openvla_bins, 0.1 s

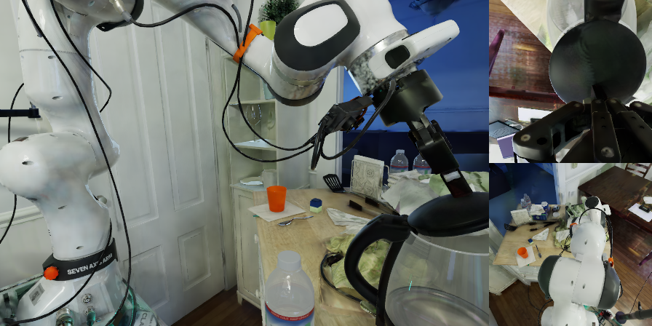R 289 33 352, 45 89 -11, 55 -18 81, 0. Camera 384, -4 -98 -20

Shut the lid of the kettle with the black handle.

130 132 127 128 128 128 0
